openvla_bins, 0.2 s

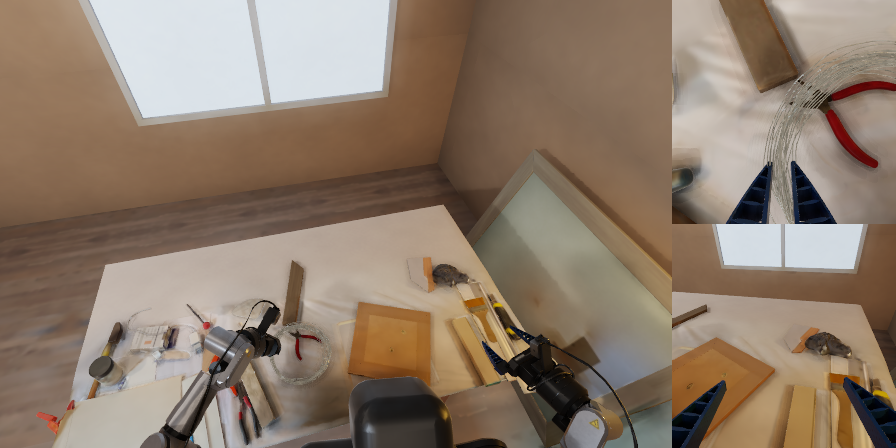R 471 327 1000, -42 -45 79, 90 -34 29, 101. L -209 395 1169, 24 22 94, 90 30 -30, 15. Camera 1172, -2 -69 -72

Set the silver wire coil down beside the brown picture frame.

128 128 128 128 128 128 255 131 133 122 128 128 128 0
